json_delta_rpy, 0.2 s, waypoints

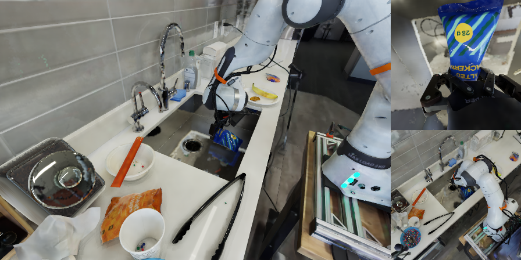R 521 -130 52, 8 3 -100, 11 99 4, 83. Camera 272 637 677, 35 -72 -60, -88 -48 6

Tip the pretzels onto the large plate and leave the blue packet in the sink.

{"arm": {"position": {"x": -2.4, "y": -4.9, "z": -17.0}, "rotation": {"roll": -0.9, "pitch": 0.1, "yaw": 1.9}}}
